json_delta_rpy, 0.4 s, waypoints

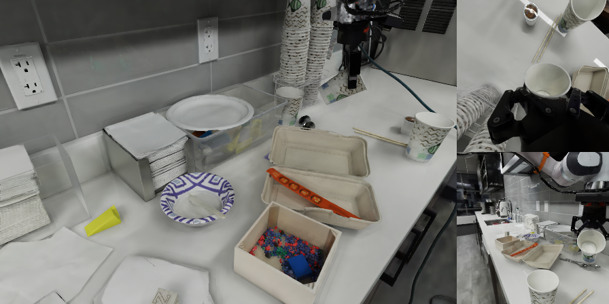R 532 -354 155, -16 -3 -99, -36 93 3, 81. Camera 398 502 439, 45 -70 -55, -84 -54 1

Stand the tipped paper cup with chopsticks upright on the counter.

{"arm": {"position": {"x": 16.2, "y": -8.3, "z": 5.8}, "rotation": {"roll": -6.3, "pitch": 11.8, "yaw": 12.3}}}
